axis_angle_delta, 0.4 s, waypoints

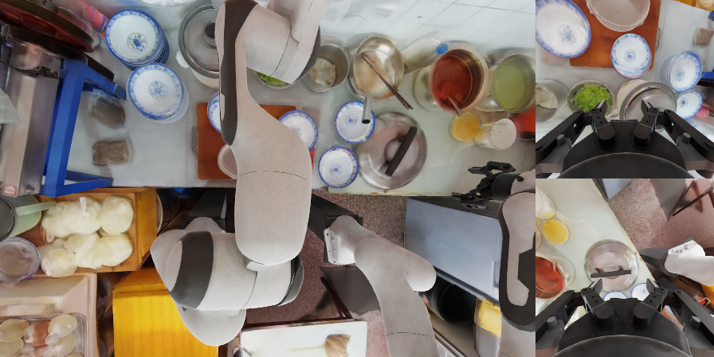R 255 -508 350, -1 0 -100, -82 57 1, 85. L 600 124 270, 0 20 -98, -6 98 20, 68. Camera 318 185 969, -9 -14 -99, 2 -99 14

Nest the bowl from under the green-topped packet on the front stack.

right position: 0.0 0.0 0.0; rotation: -0.67 0.72 0.18 0.1
left position: -4.1 -6.1 -2.0; rotation: 0.99 0.05 -0.12 5.8; gripper: 6.0
